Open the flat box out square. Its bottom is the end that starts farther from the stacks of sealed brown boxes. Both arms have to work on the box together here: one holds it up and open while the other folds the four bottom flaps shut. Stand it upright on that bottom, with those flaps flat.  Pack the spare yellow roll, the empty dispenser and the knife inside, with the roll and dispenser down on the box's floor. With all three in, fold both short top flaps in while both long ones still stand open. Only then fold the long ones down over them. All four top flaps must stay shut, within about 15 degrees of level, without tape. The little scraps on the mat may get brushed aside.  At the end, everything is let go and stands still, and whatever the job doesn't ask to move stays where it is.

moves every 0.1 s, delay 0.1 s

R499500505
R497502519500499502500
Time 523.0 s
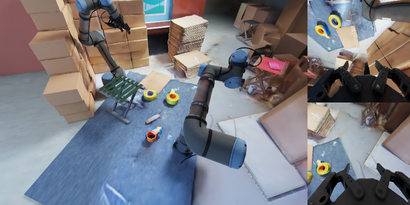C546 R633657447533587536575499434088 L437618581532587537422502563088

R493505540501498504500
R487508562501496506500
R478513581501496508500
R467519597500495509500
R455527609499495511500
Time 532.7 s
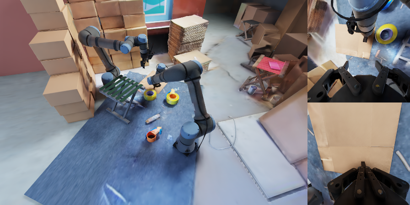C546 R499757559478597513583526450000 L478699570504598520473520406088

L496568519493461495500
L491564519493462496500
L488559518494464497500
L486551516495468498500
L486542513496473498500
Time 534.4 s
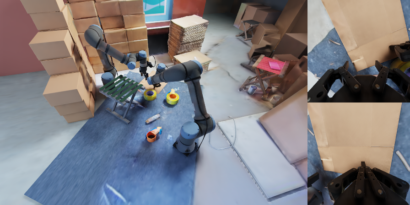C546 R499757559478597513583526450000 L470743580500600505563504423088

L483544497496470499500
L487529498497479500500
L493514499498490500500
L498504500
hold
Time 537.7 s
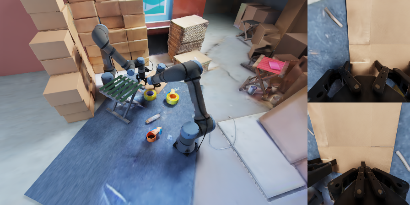C546 R499757559478597513583526450000 L464761579500600500586500450088

L504496498496500493500
L504496498496500493500
L504496498497500494500
L504496498497500494500
L504493498497500495500
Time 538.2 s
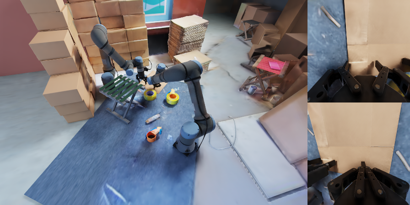C546 R499757559478597513583526450000 L466759579510599495586489450088

L504491498497500494500
L504487498496500493500
L504485498495500491500
L505481498493500487500
L505479497492500485500
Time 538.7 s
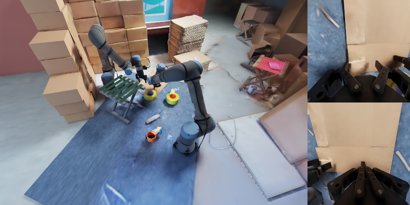C546 R499757559478597513583526450000 L467755578520597488584477451088

L506477497490500482500
L506476497489500482500
L502479499490500484500
L498482501493500487500
L497490501496500493500
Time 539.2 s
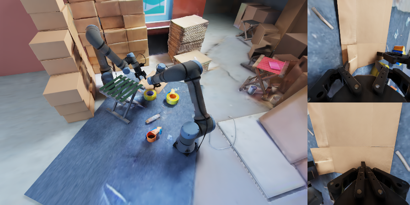C546 R499757559478597513583526450000 L468745577545585474574448458088

L499495500499500497500
hold
hold
L500505501
L498518502499500498500
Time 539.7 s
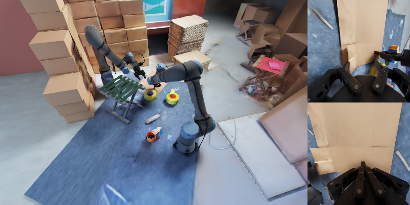C546 R499757559478597513583526450000 L468744577547584473573445458088

L496528502498500497500
L494527501498500498500
L496514501
L498504500
hold
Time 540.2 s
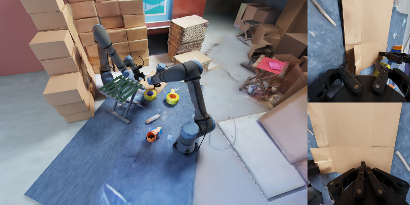C546 R499757559478597513583526450000 L467752578549582471571443459088

hold
hold
L500500500500500500460
L500500500500500500460
L500500500500500500460
L500500500500500500460
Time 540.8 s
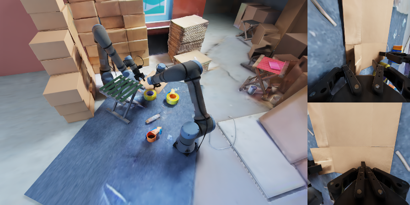C546 R499757559478597513583526450000 L466752578549582471571443459055

L500500500500500500460
L500500500500500500460
L500500500500500500465
L500500500500500500481
L500500500500500500493
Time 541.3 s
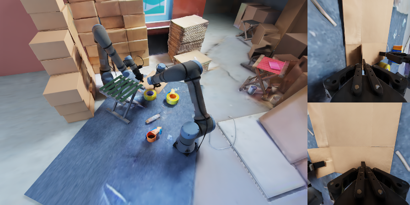C546 R499757559478597513583526450000 L466752578549582471571443459005

hold
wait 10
R503489499504501505500 L504484500
R506478499507502510500 L507467499
R512468497510502513500 L511453500500501499497
R514466498510502513500 L511453501500502498497
